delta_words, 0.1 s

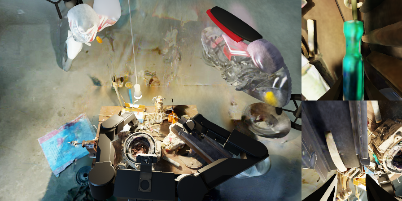R 248 1066 468, -15 98 11, -80 -6 -60, 39. L -100 1401 583, 24 95 -21, -36 -11 -93, 26. Camera 1446, 1 84 54, 100 -1 0

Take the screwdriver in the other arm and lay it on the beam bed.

R left 27 up 2 near 8 tipnear 2 ccw 1 tipright 3 open 1 L right 14 up 68 away 20 tipaway 2 cw 1 tipright 4 close 26
